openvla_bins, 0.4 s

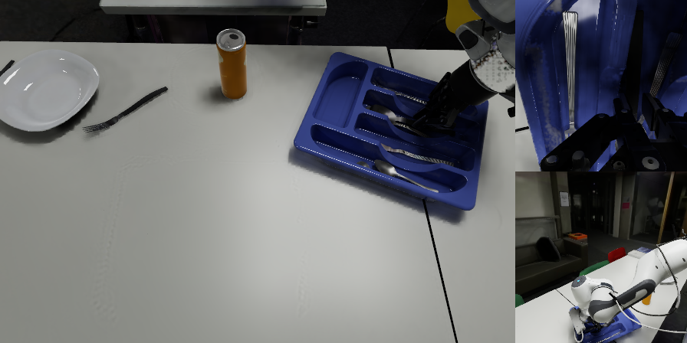R 344 -110 697, -26 35 90, -30 86 -42, 19. Camera 596, 1 -45 -89

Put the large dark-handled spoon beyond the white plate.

128 130 131 128 128 128 57
